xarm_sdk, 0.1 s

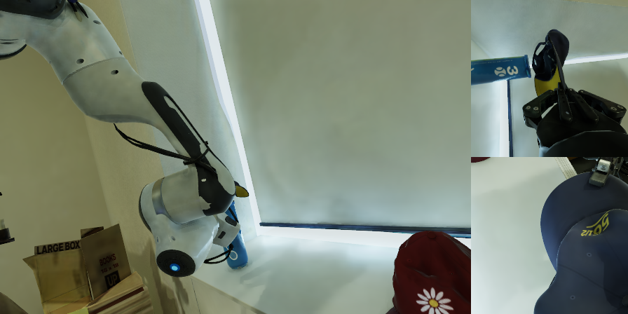R 626 74 286, 88 39 26, -20 -18 96, 6. Camera 45 -457 344, 79 61 2, 59 -76 -25
arm.set_servo_cartesian([625.6, 74.4, 286.0, 74.9, -4.7, 115.2])
arm.set_gripper_position(58)

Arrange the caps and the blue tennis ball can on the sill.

arm.set_servo_cartesian([631.9, 71.2, 289.4, 73.1, -2.5, 113.2])
arm.set_gripper_position(4)
